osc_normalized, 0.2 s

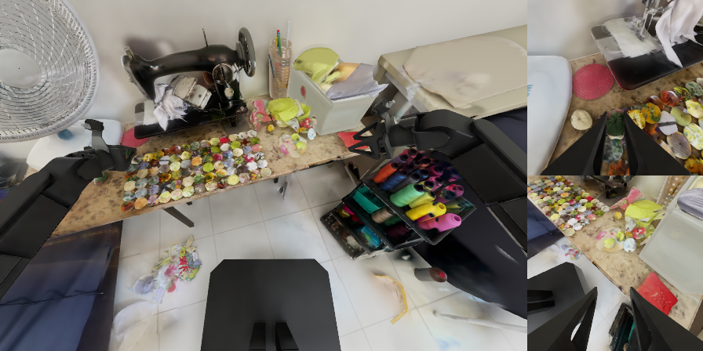R 555 -241 100, 36 64 -69, 87 -49 0, 48. L 572 454 48, 79 -7 -60, -9 -100 0, 23. Base. Camera 217 24 500, 50 0 -87, 0 -100 0

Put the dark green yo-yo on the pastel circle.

[0.000, 0.000, 0.000, 0.000, 0.000, 0.000, 0.02, -0.013, -0.140, 0.037, 0.020, -0.016, -0.061, 0.76, 0.000, 0.000, 0.000]
